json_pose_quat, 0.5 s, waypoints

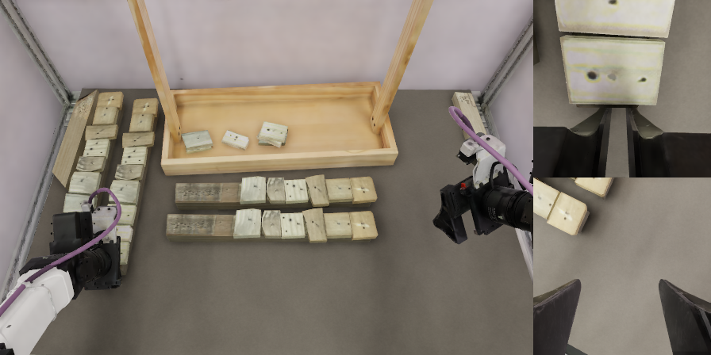R 312 -332 197, 60 35 -72, 51 -86 0, 80. L 234 336 29, 41 2 -91, 5 -100 0, 16. Camera -20 6 875, 51 1 -86, 1 -100 -1
{"right": {"position": [0.312, -0.332, 0.197], "rotation": [0.099, -0.895, -0.245, -0.360], "gripper": 0.080}, "left": {"position": [0.234, 0.336, 0.029], "rotation": [0.007, -0.978, -0.026, -0.208], "gripper": 0.016}}

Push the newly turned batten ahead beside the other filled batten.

{"right": {"position": [0.312, -0.332, 0.198]}, "left": {"position": [0.269, 0.338, 0.042], "rotation": [0.009, -0.968, -0.034, -0.249]}}
